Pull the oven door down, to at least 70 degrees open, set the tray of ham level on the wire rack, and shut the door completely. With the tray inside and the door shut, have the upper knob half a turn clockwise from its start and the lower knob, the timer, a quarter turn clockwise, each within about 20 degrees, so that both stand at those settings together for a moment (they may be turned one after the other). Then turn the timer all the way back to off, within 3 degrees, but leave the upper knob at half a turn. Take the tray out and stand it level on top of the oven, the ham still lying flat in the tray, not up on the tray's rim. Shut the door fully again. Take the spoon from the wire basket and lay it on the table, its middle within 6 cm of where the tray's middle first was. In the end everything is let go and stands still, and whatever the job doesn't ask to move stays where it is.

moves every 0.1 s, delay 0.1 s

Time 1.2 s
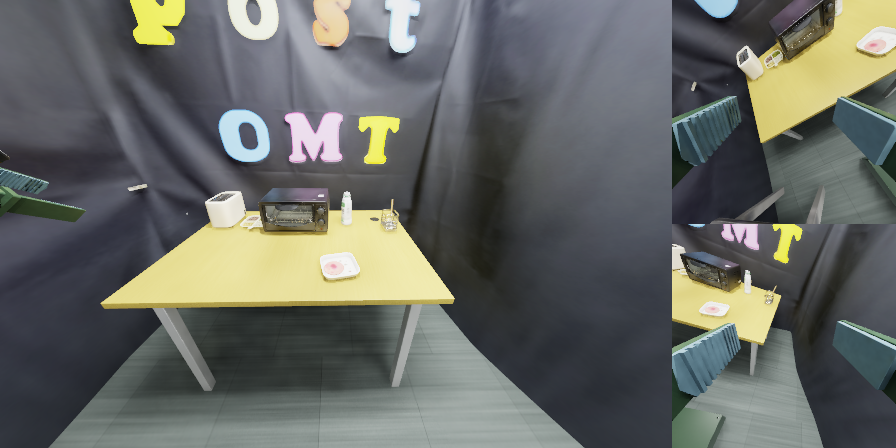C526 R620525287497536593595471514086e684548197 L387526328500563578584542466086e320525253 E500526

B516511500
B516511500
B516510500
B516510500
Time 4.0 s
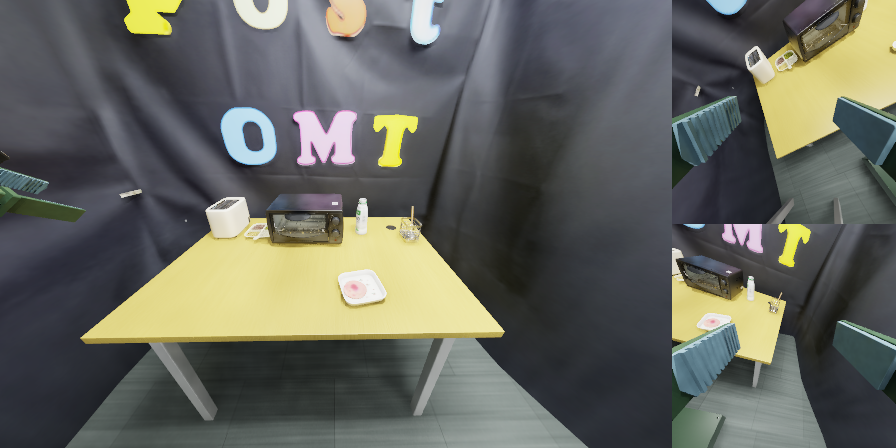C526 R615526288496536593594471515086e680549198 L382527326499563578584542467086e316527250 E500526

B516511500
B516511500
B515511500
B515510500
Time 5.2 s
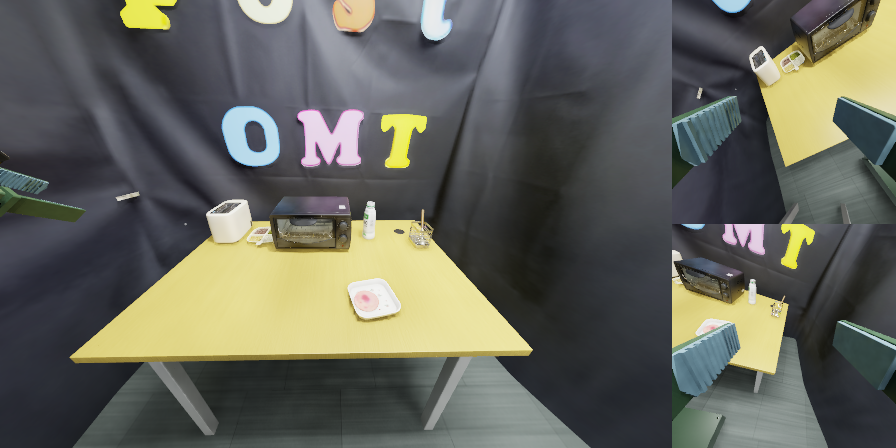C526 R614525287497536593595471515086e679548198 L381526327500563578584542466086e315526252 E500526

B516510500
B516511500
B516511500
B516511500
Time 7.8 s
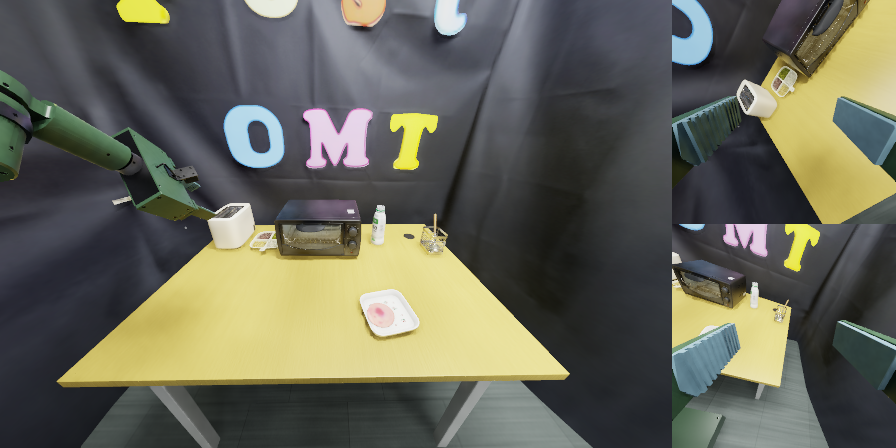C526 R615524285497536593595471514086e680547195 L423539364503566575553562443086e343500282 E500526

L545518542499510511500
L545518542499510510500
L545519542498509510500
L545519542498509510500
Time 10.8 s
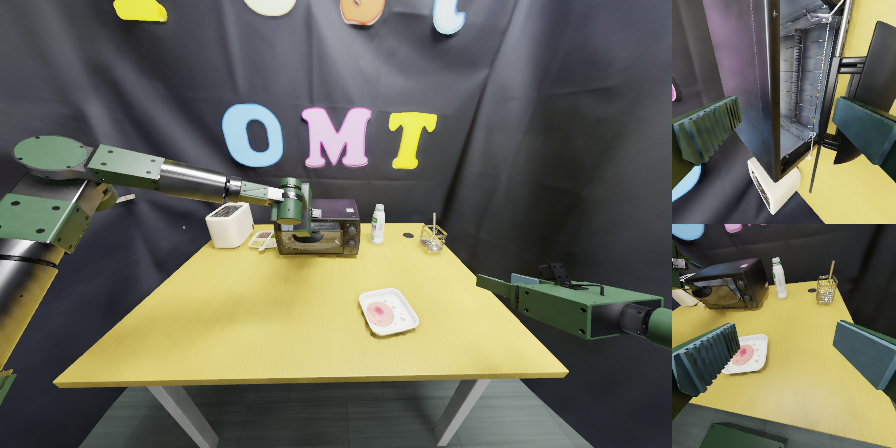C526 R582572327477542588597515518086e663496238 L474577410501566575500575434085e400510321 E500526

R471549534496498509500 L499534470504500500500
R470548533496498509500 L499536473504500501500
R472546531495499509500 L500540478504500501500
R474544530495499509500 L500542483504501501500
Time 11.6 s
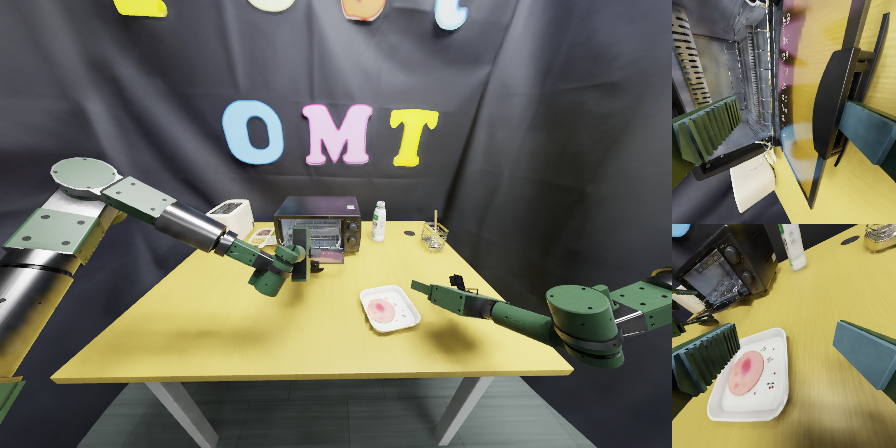C526 R563596354463543583590539520086e656515301 L473597395500558582501582442085e401514326 E500526

hold
hold
hold
hold
R497506500500500500485 L499494490
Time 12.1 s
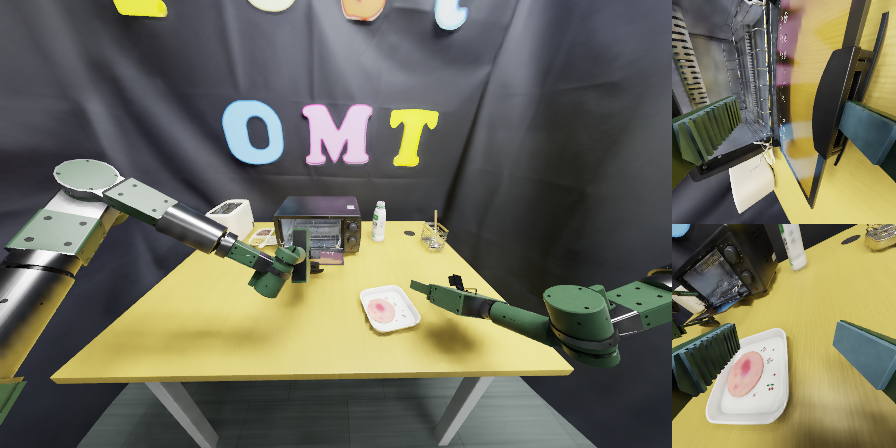C526 R563597354463543583590539520086e656516302 L473598395500558582501582442085e400514327 E500526

R495512500500500500485 L498487480
R493516500500500500475 L472489483
R492518501500500500479 L447493488501500500500
R491519500500499500474 L435498497
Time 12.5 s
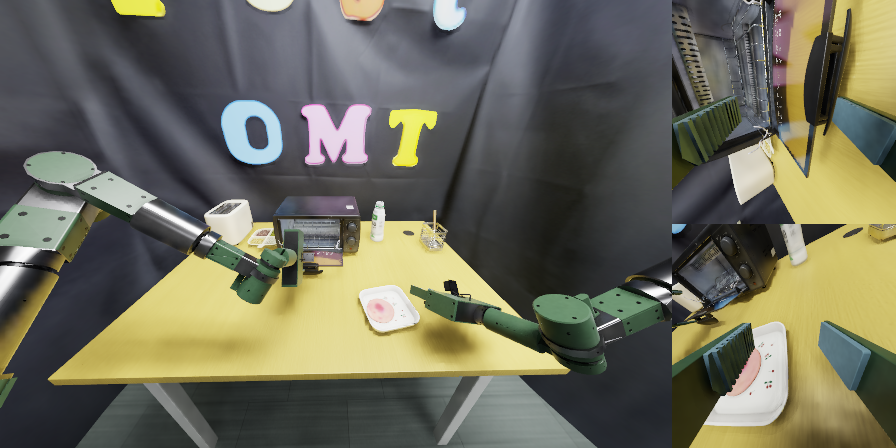C526 R560602354463543582590539520057e653521308 L465596388500559581500581441085e392512324 E500526

R492519500499499500478 L432502504
R492520500499499500484 L435509512
R492520499500500500489 L440513518
R493518498500500500493 L456511515
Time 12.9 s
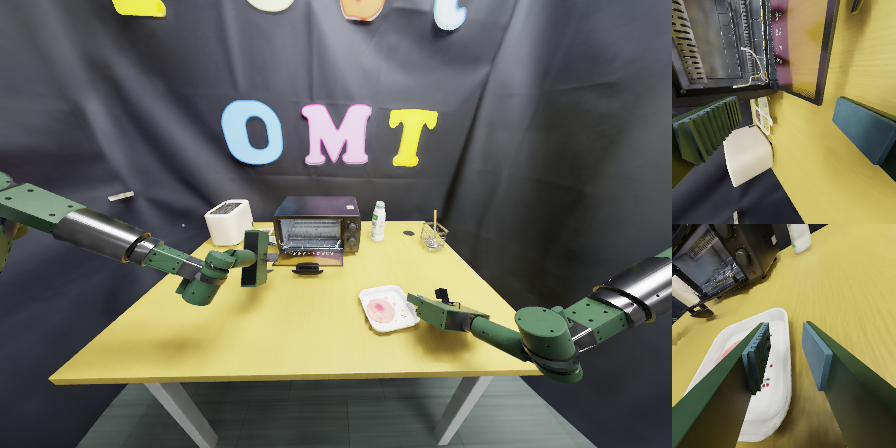C526 R557609354462543582590539521028e649529315 L437597391500558582500582442085e366516317 E500526

R494514498 L471507510
R497508499 L487503505
R499503499e495499503 L497501502
Re497496501
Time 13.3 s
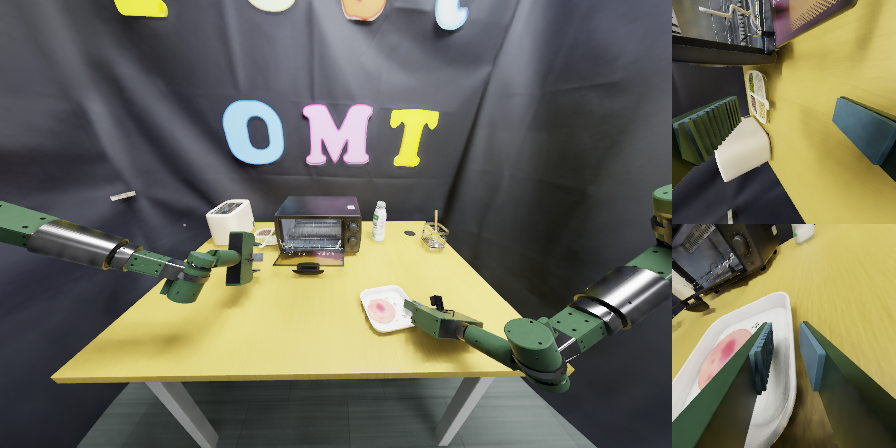C526 R554614354462543582589540521024e646535319 L426600394500558582501581442085e355521313 E500526

hold
hold
hold
R500500500500500500477
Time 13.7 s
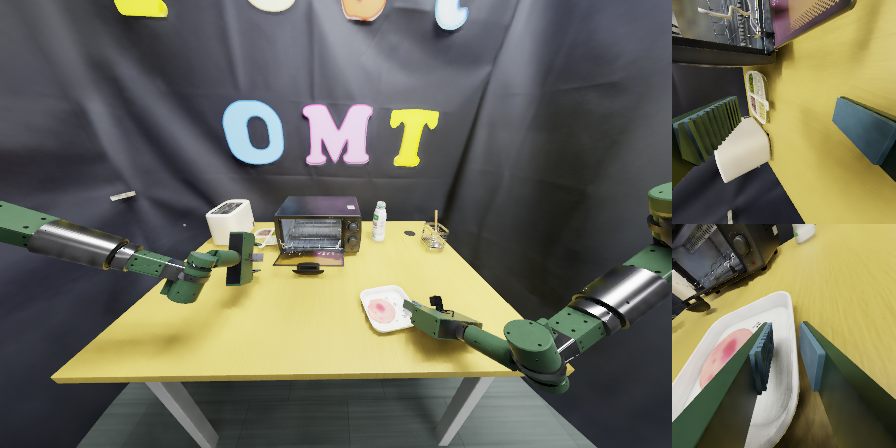C526 R554614354462543582589540521024e645534319 L426600394500558582501582442085e355521313 E500526

R500500500500500500477
R500500500500500500493
hold
hold
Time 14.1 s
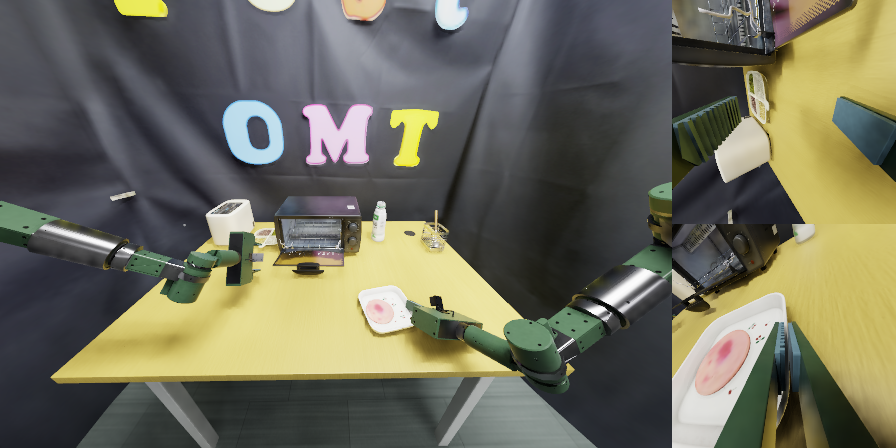C526 R554614353462543582589540521004e645533319 L426600394500558582501582442085e355521313 E500526

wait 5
R499491501
R498481501
R491464506
R484451510
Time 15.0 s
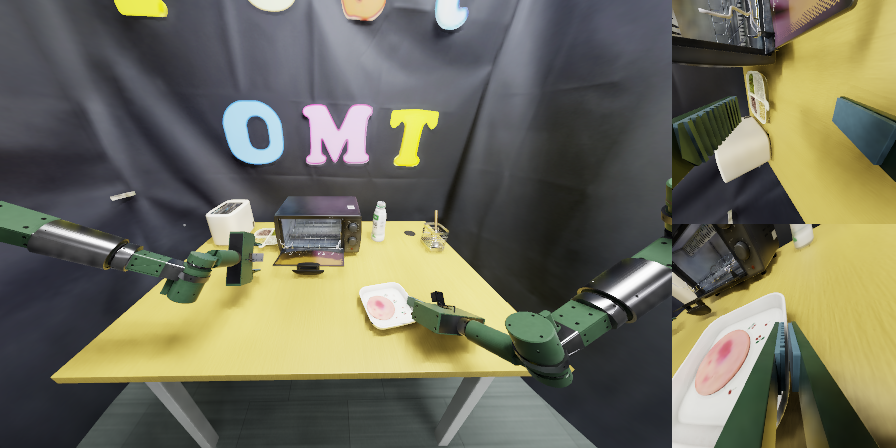C526 R554607354463544582590539520004e643526317 L426600394500558582501582442085e355521314 E500526

R471453516501501500497
R461458520501503500497
R451474522500504500497
R444488523500505500497
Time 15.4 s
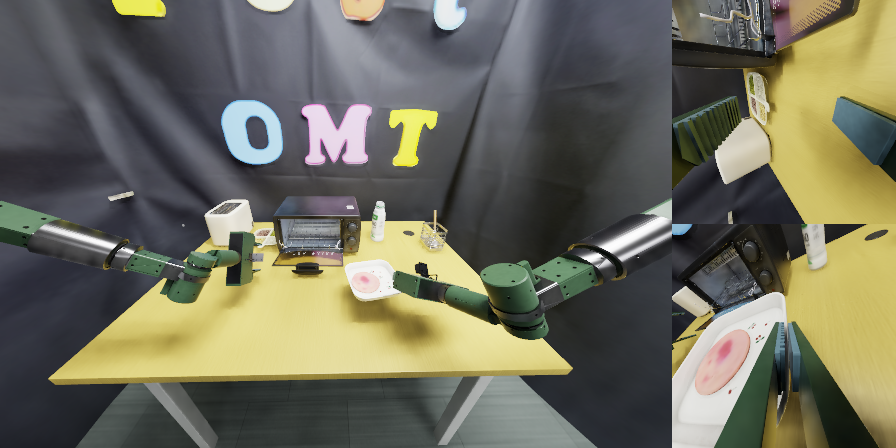C526 R540590362465543583590539517004e632512316 L427600394500558582501582442085e355521313 E500526

R442494522500505500497
R442496521500505500497
R442496522500505500497
R442496522500505500497
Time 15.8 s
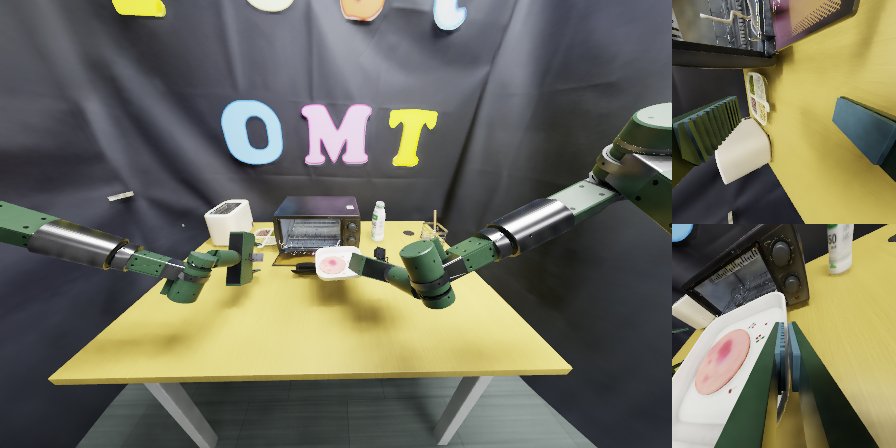C526 R513586373473543586592539509004e602512325 L426600394500558582501582442085e355521313 E500526

R443496523500505500497
R443497524500505500497
R457498532500504500497
R470499539500503500497
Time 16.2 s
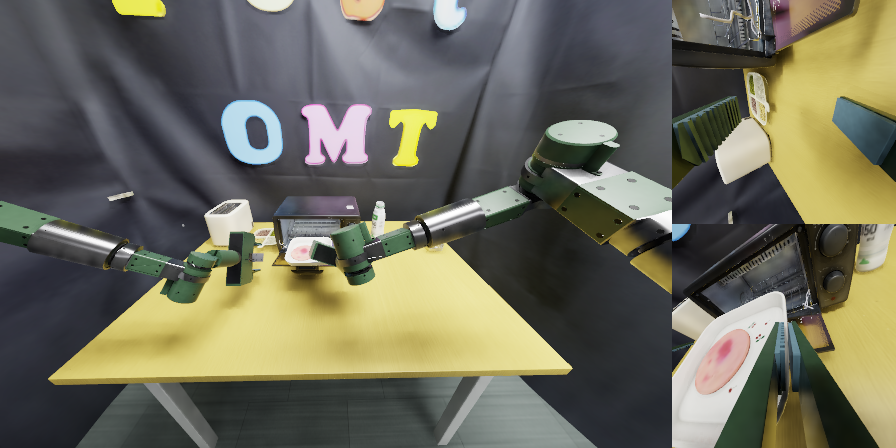C526 R489584385479543588592539503004e582516328 L426600394500558582501582442085e355521313 E500526

R486500533e488507501
R497501523e498503501
R500501511
R500500502
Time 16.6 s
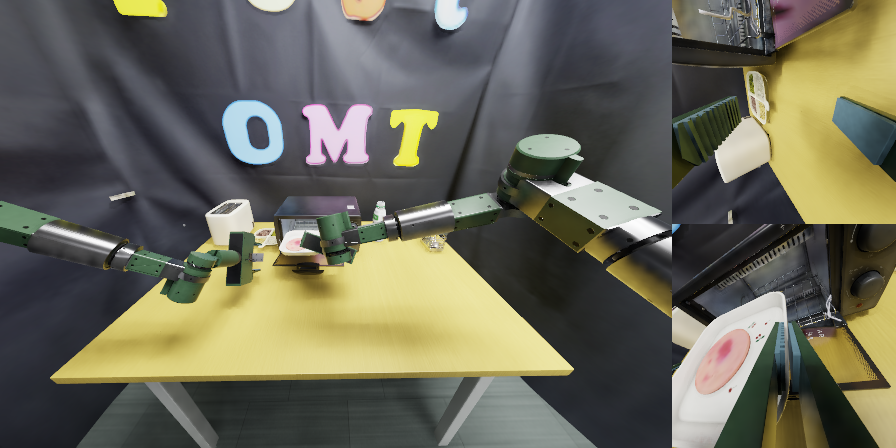C526 R487585395481543588592539500004e577520329 L426600394500558582501582442085e355521313 E500526

hold
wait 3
R501502510
R501504519
R503505532
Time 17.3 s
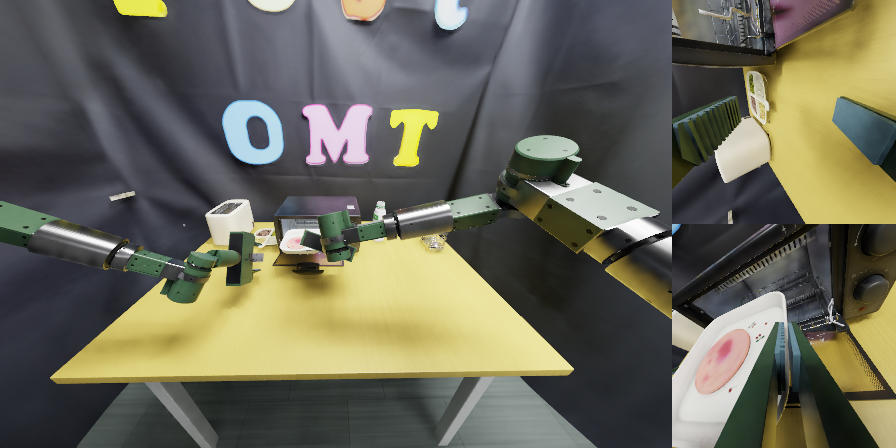C526 R487584398481543588592539501004e577521329 L426600394500558582501582442085e355521313 E500526

R503507543
R504509545
R503510543
R502512535
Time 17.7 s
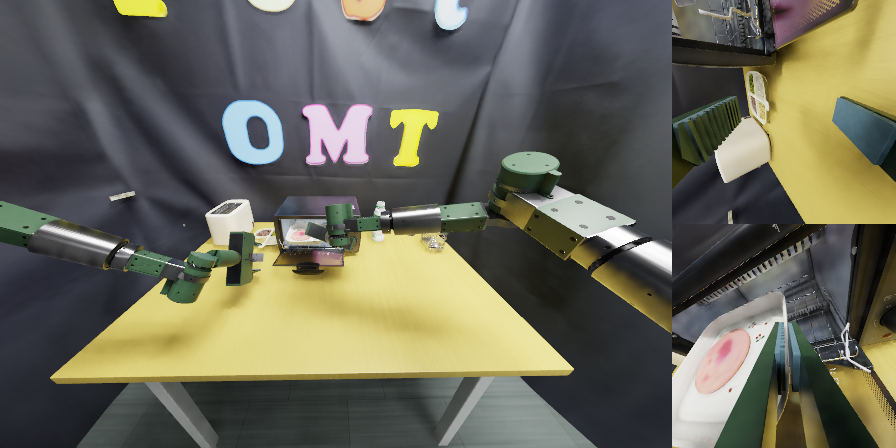C526 R488587416481543588592539501004e577527331 L426600394500558582501582442085e355521313 E500526

R501515528
R500515515
R500514505
R500508501
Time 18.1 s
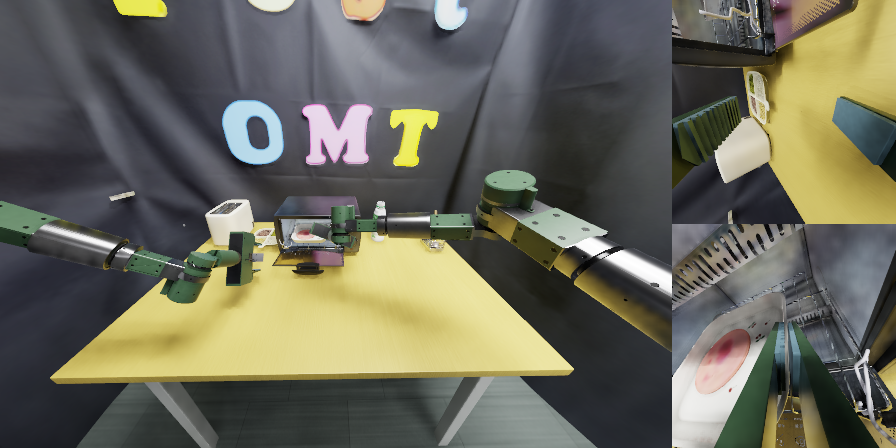C526 R489594427482543588592539500004e576534333 L426600394500558582501582442085e355521313 E500526

R500502500
hold
hold
R500500500500500500519
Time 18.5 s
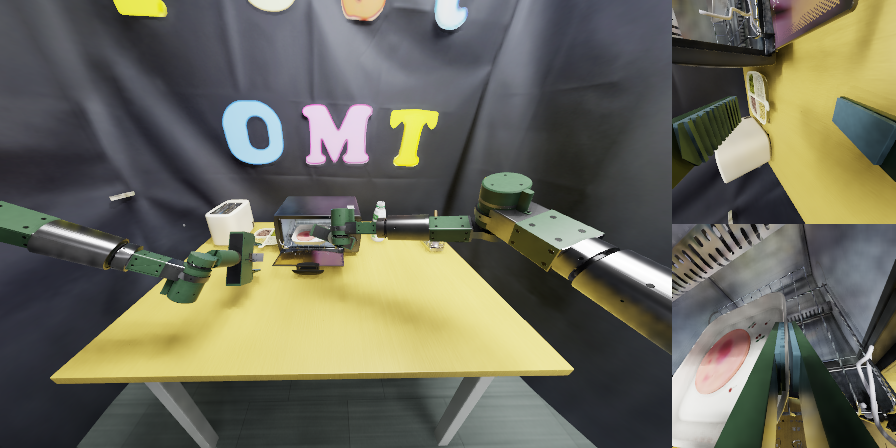C526 R489595427482543588592539500004e576535333 L426600394500558582501582442085e355521313 E500526

R500501500499500500519
R500501500500500500508
R500500500
hold
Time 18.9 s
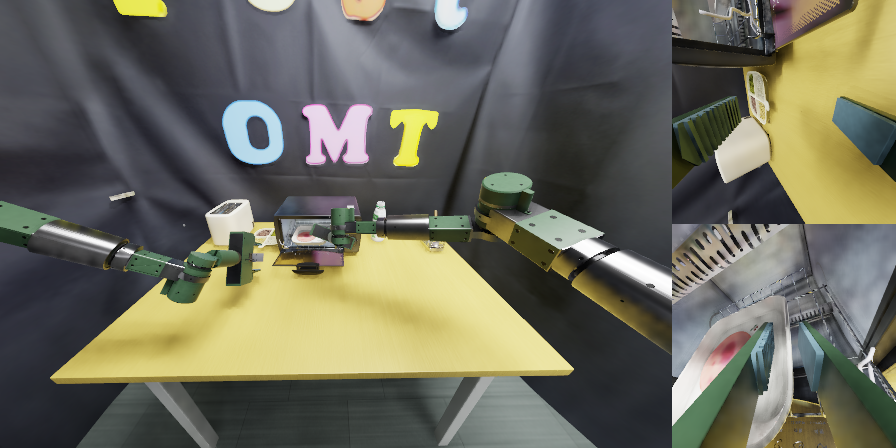C526 R489594427482543588592540500022e576534333 L426600394500558582501582442085e355521313 E500526

hold
R502496492
R505490485
R507485476
R508482467
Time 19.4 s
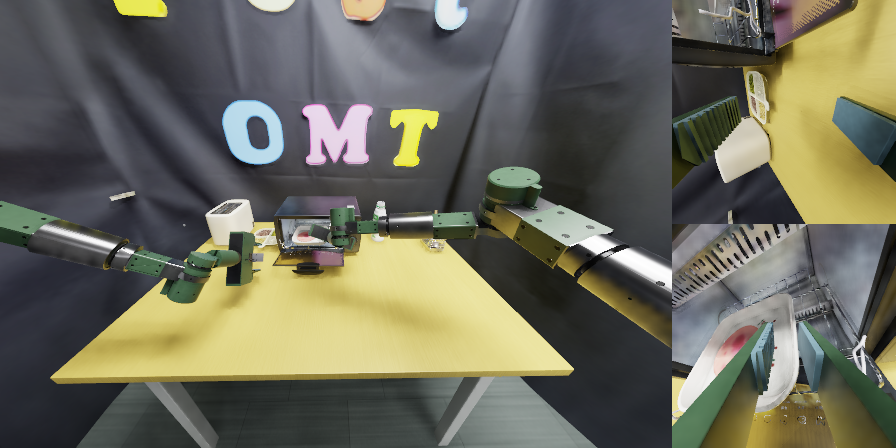C526 R489592421481543588592539501022e577531333 L426600394500558582501582442085e355521313 E500526

R512484457502500496500
R517487451505500492500
R527490467512499482505 L511500500
R537493485517499472505 L521500500
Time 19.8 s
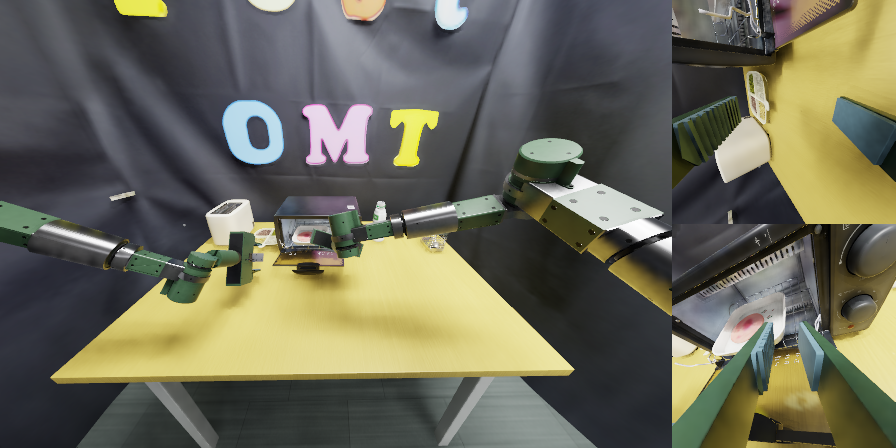C526 R495586403485539591595530503024e580520329 L427600394500558582501582442085e357521314 E500526

R539493492518500470506 L537501500
R538494493518499471500 L550501500
R537495493518499472505 L542501499
R537495494517500473500 L529501499
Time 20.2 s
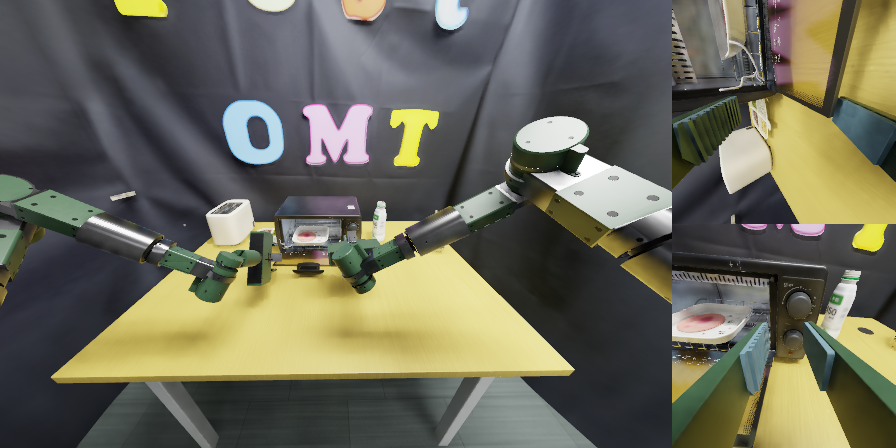C526 R514583400498517599599485505032e575513325 L443600395500558582500582442085e370519321 E500526

R525496496512500480500 L514500500
R516498497508499487500 L503501500
R507499498504499494500e505506504
Re507506505
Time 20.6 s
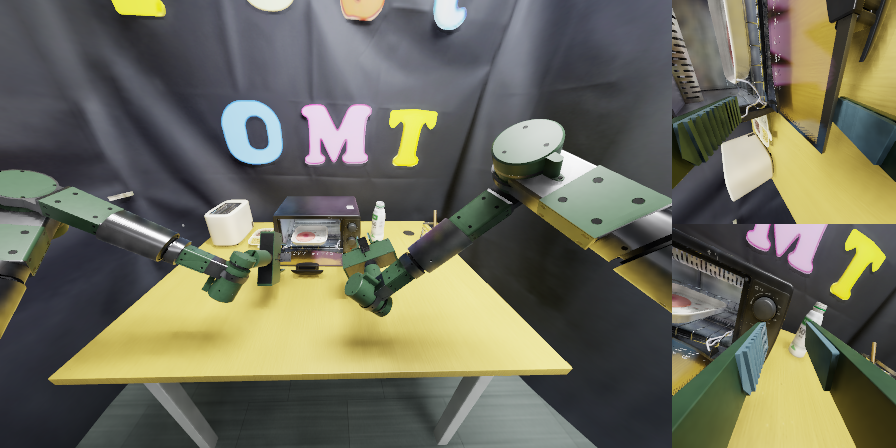C526 R523581399499500600591459501034e570512324 L449600394500558582500582442085e377518323 E500526

hold
hold
hold
R500501501500500492500 L500490502
R500501502500500485500 L500480504
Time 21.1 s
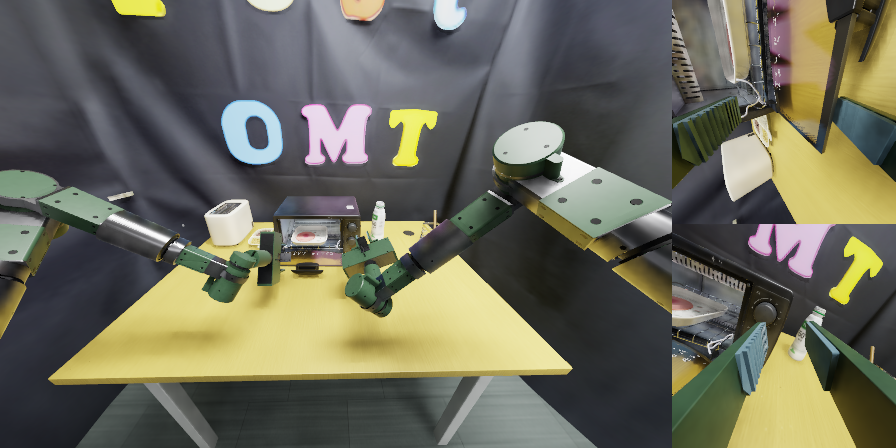C526 R524580398499499600590456501034e571512324 L448600394500558581500581442085e376517323 E500526

R498500504500500473506 L500468509
R497499505500500462506e487494493 L500460514
R496499505500500459505e488496494 L500458521
R497500506500500457500 L500460525
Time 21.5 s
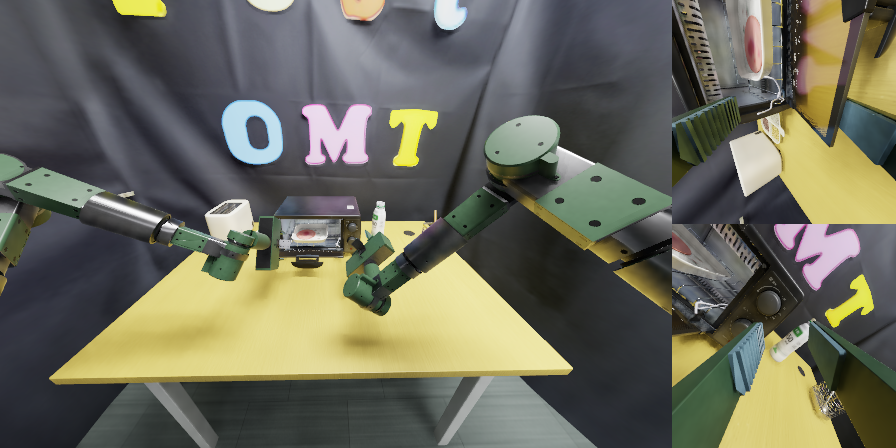C526 R523581400499500600559419500041e565509321 L448588398500559580500580441087e376510319 E500526

R497500506501500456500 L500466530
R496499506501500457500e486497492 L500470535
R496499506500500456507e493499496 L499477538
R498500506500500457507 L500482540
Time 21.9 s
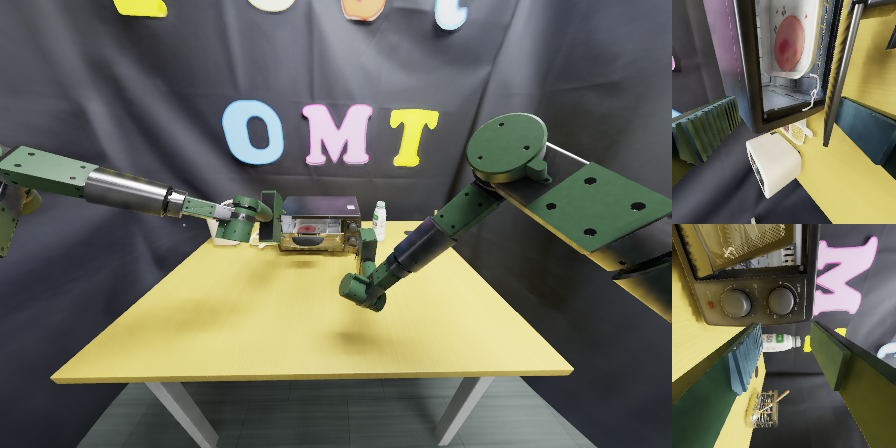C526 R522581403499500600494400500046e557507316 L448574413500559581501581441087e379505316 E500526

R498500506500500459505 L500489532
R496500506500499460500e489499494 L500495523
R497499504500499472500e503502503 L501498511
R499500502500500483500 L501500502
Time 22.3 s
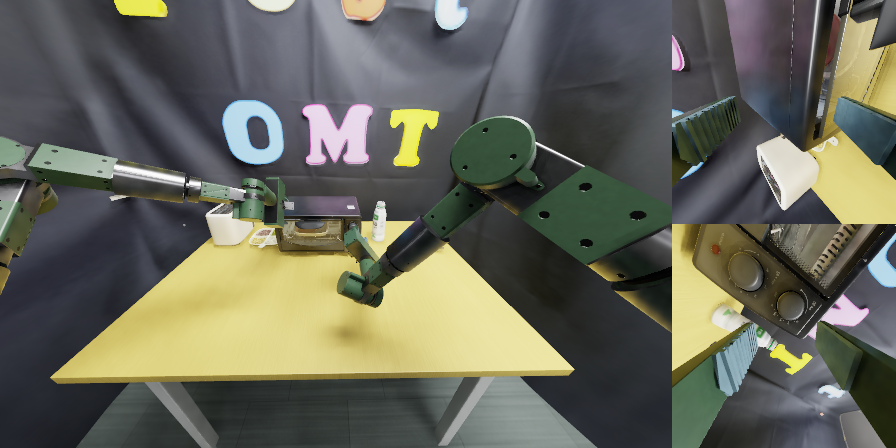C526 R521581405499500600438422499053e551506312 L448568425500558582501582442087e383505318 E500526

R499500501500500492500
Re505502504
Re506502505
hold
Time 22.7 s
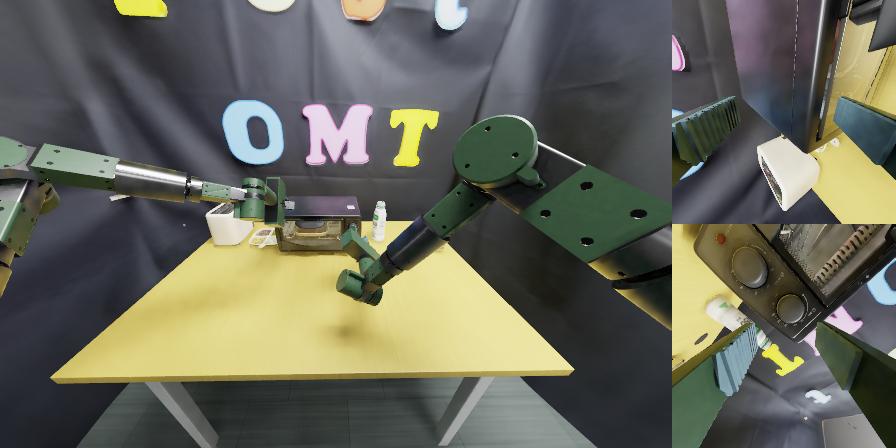C526 R520581406498500600430429499053e552506313 L449568425500558582501582442087e383505318 E500526

hold
hold
L500500501
L499500502
hold
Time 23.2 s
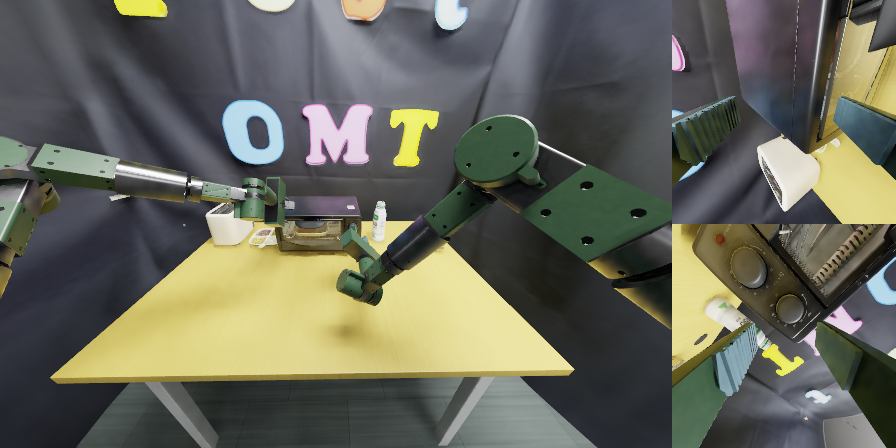C526 R519581406498500600430429499053e552506313 L449567426500558582501582442087e383505318 E500526

L500501502
L500501503
L500500503
L500500502
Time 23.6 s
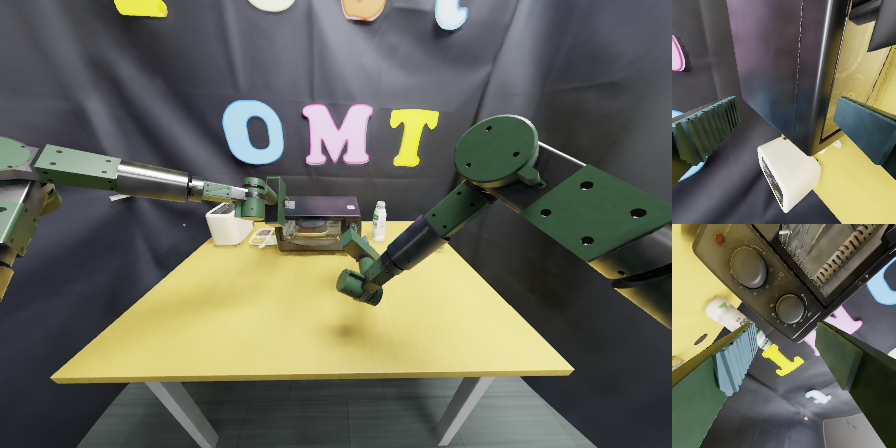C526 R519581406498500600430429499053e552506313 L449567426500558582501582442087e383506318 E500526

L500500500
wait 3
R496502508 L500492493
R492504515 L500484487
R491505522e516518519 L515476485497500500500
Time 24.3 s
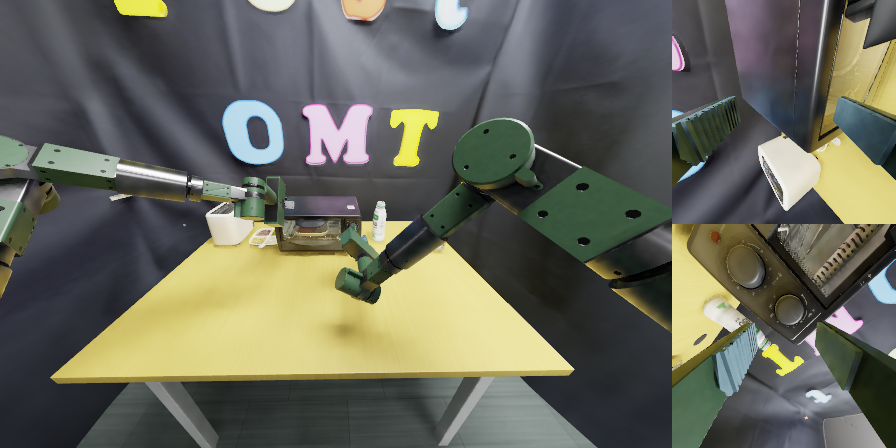C526 R519581408499500600430429499053e553508314 L448566425500558581501581442087e385504318 E500526

R491505528e522522523 L531471485494500500500
R497504523 L545479497491500500500
R500502516 L553489508490500500500
R500500508e518511512 L542497506492500500500
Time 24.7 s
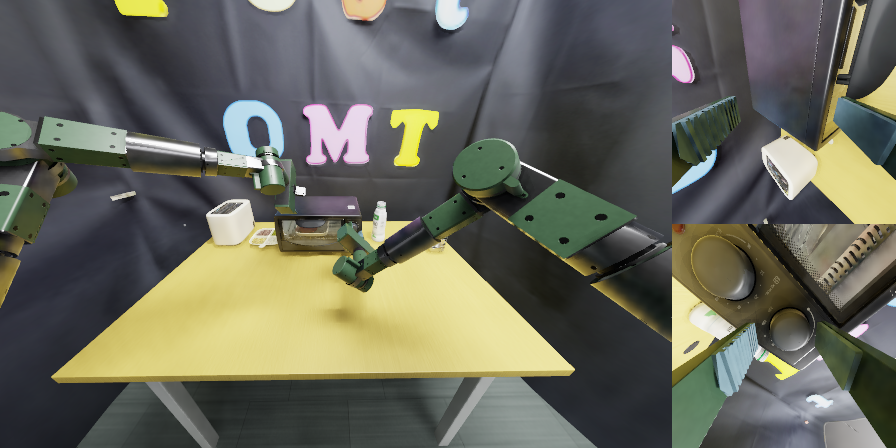C526 R517582418499500600430429499053e559514321 L462555423499566575501575434087e396499316 E500526

R500501502e521511513 L528500504494500500500
R502501501 L513500502
R502501501 L504502500
L500501499
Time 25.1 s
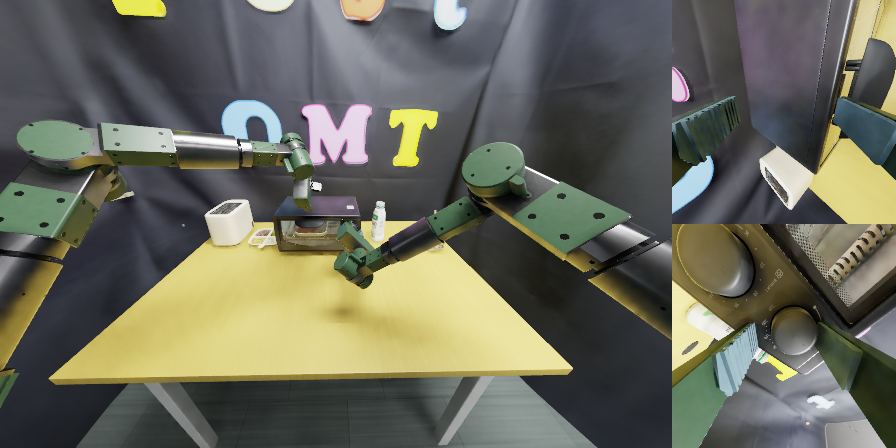C526 R517582420500500600430429500053e564517324 L473554424500571571501571429087e409502319 E500526

hold
hold
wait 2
R495500499500500500472
R490500498500500500472
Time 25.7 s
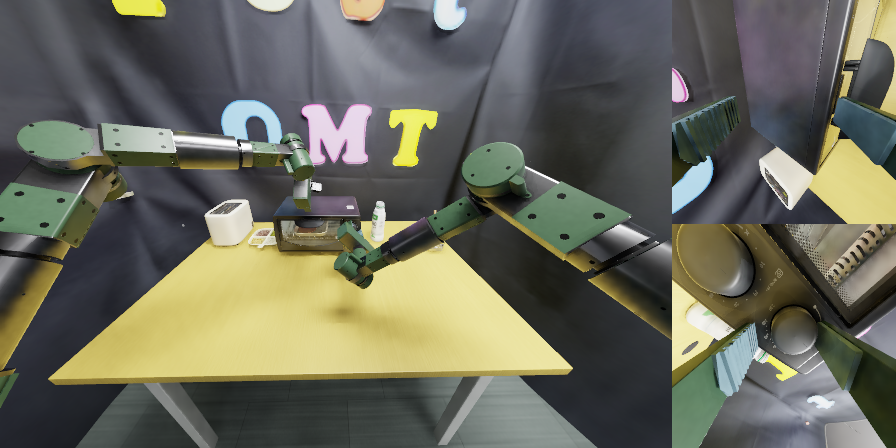C526 R516582420499500600430429499046e564517324 L472555424500571571501571429087e409502319 E500526

R494501498500500500487e504507504
R498501499500500500490e507506505
R499501500500500507490
R500501500500500514490
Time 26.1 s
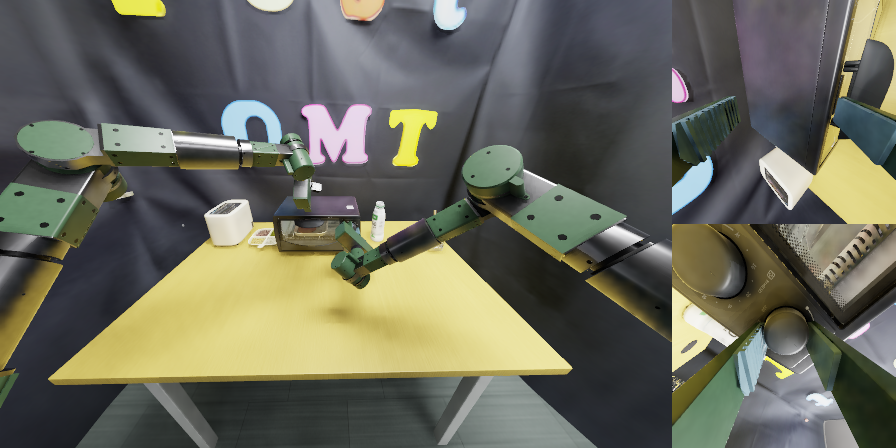C526 R516581420501499600433426500036e566520326 L472555424500571571501571429087e409502319 E500526

R500501500500500527490
R499501499500500538490e529522516
R499501500500500544490e532526516
R500502500499499548490
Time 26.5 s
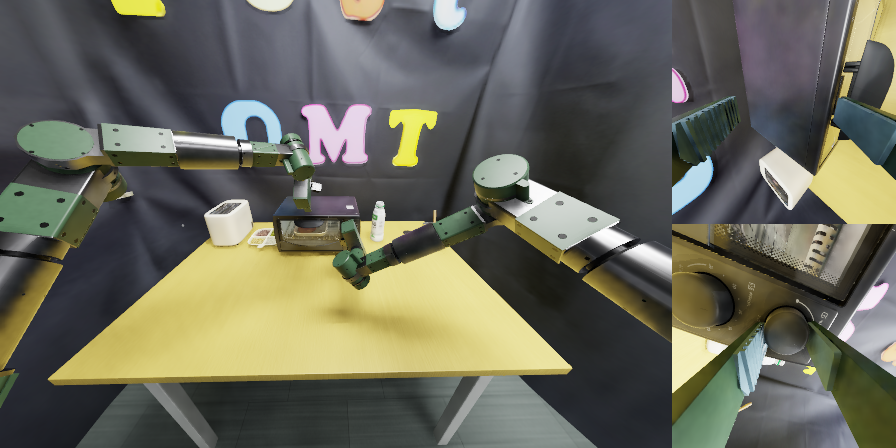C526 R516582419501499600481402499036e574527331 L473555424500571571501571429087e409502319 E500526

R500502500499499547490
R501501501500500548490
R500502500500500548490
R500502500500500548490e516524506
